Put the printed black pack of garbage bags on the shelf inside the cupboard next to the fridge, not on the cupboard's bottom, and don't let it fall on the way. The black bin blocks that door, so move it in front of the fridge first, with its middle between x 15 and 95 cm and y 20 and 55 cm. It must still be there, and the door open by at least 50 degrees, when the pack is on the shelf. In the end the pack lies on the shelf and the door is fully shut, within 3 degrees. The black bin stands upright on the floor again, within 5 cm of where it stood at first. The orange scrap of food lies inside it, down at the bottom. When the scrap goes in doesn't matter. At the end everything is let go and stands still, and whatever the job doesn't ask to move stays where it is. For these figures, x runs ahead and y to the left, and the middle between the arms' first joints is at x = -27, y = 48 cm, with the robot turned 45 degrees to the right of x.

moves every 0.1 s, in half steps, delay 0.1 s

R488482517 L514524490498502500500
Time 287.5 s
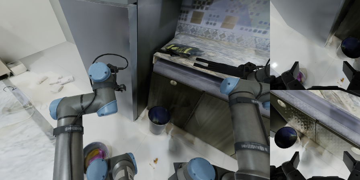C546 R637636373502587549600499498087 L462633371500586551600501499087

R475464533 L528546481496504501500
R455432560 L553582464492506502500
R446418573 L563600456490506502500
R437406587 L574616449490508502500
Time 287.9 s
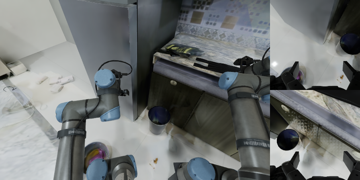C546 R631626382502587549600499498087 L469646366501588548600502496087

R437410589 L574616449490508502500
R437416598502502500500 L574616449490508502500
R437424604504504499500 L574616449488508503500
R439438614508506500500 L574618449488508501500
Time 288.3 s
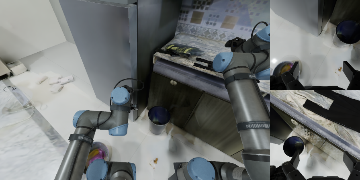C546 R619610400503587549600499497087 L483667357501591542600503491087

R441448619510506500500 L574618449490508500500
R445466629514508499500 L574618449490508502500
R448478632514510499500 L574618449490508502500
R453492635516512498500 L574618449488508503500
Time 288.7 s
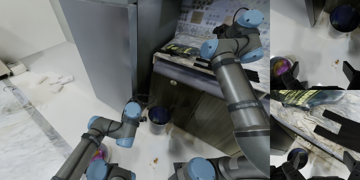C546 R609603422506583556600499491087 L496689347502593536599503485087

R455496638518512498500 L574618447488508503500
R455500638518512498500 L574618447488508503500
R457500636518512500500 L574618447488508503500
R461500619516510498500 L574618449490508502500
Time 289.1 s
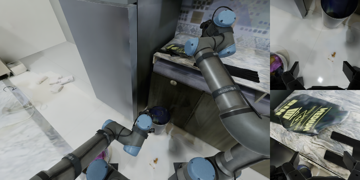C546 R601603448511576564599499484087 L510711338503596529598503480087

R465500603514510499500 L574620449490508502500
R474500572510508500500 L572620450490508502500
R480500554506506501500 L572620448488508503500
R492500525 L569624452488508503500
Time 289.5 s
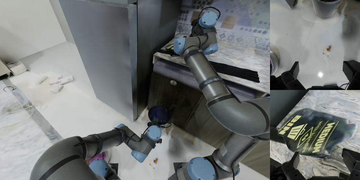C546 R596603463515571568598500478087 L523733328502597522597504475087

R497498511 L566626457488508501500
L558632467488508501500
L553634471490508502500
L543640481490508502500
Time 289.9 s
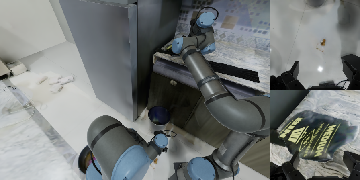C546 R595603464516571568598500478087 L534756322502599515595503469087

L538644487490508502500
L526646498490508502500
L521646503490508502500
L513646509490508502500
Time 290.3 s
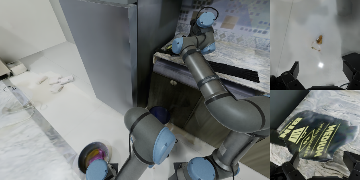C546 R595603464516571568598500478087 L540786321501600508593502464087

L508646517490506500500
L502646518492506502500
L503646520492506502500
L502628516494506501500
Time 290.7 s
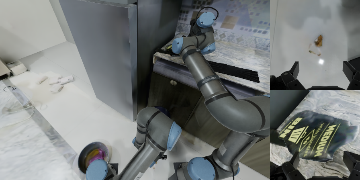C546 R595603464516571568598500478087 L541810324500600503592501460087

L502612516494504501500
L500580510
L502560508496502501500
L500528502
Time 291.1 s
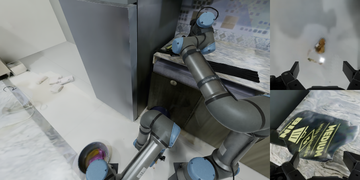C546 R595603464516571568598500478087 L541826326500600501591501459087

L500512502
hold
hold
R490520494508504498460 L500528502
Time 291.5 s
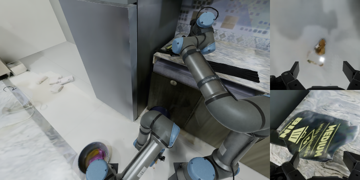C546 R595603464516571568598500478087 L541828326500600500591500458087

R481542488514508497460 L503552503500504500500
R469562483517512496460 L506582507
R469566483519512493460 L508592506500506500500
R469568481519514493460 L505584505
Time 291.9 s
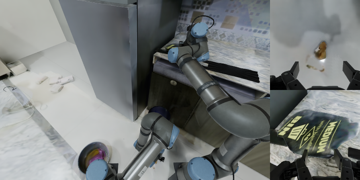C546 R591612461522564574596499472045 L542840327500600500590500456087

R471568480519514493460 L503568503
R490558492514510497474 L500548500
R511550503510506498488 L500542500
R530532515 L500522500
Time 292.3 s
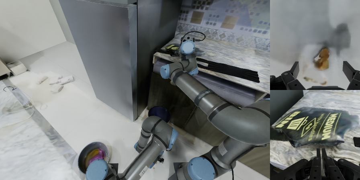C546 R590623460529555578594500465004 L543851327499600500590500455087

R535526516 L500510500
R535512518 L500500500500500500460
R530506515500496500496 L500500500500500500460
R534502521500488500514 L500500500500500500460
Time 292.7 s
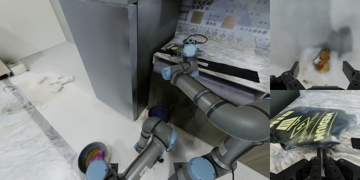C546 R595625462529555578594500465004 L543852327500600500590500455070

R539504524500482500500 L500500500500500500460
R546504530500480500500 L500500500500500500460
R547504532500480500490 L500500500500500500460
R547502534500480500486 L500500500500500500464
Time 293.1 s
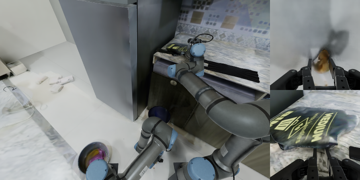C546 R603625467520555581597500477017 L543852327500600500590500455036

R546502536500478500487 L500500500500500500464
R544504539500478500500 L500500500500500500464
R543504541500478500500
R541504541500480500500 L500478500
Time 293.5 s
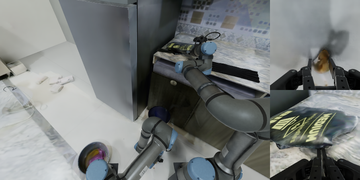C546 R611625473508555583600500490004 L543852327500600500590500455036

R540504544500480500496 L500458500
R538506544500480500514 L502436501
R536506547500478500500 L503430503
R534506547498478500500 L502440501
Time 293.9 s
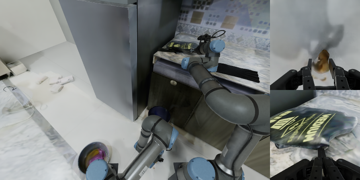C546 R618625481497554584600500503013 L542842327499600500590500455036

R533506550498478500491 L502454501
R522488515498488500492 L502478501
R514470480498496500493 L502488501
R481444463487516499505
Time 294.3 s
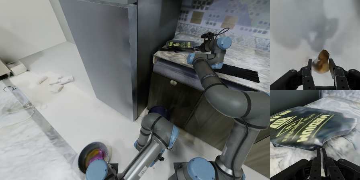C546 R622623485490555583599500513010 L542837327499600500590500455036

R454428472477532499500
R436426483473540500500
R445438487476536502500
R459456491482526500500
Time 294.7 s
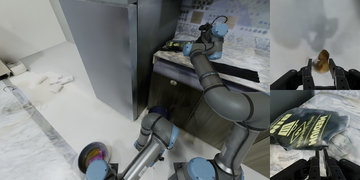C546 R613609480508568573599500489009 L543837327499600500590500455036

R468468495488518501500
R484492500494508499500
R492500502
R499506502
